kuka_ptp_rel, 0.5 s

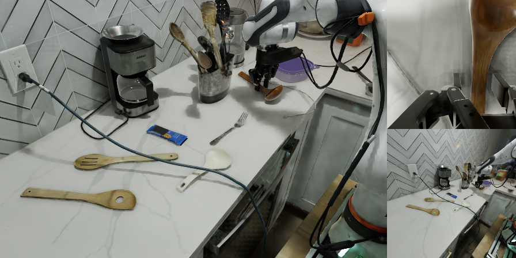R joints -16 23 -16 -106 7 128 -20, 544 -322 12, -2 -2 -100, 26 97 -2, 42. Camera 2 641 614, 55 -57 -61, -72 -70 1

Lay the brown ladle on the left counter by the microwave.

PTP_REL {A1 -0.57, A2 -0.07, A3 0.60, A4 -0.05, A5 -0.11, A6 0.19, A7 -0.11}
GRIP(0.0)
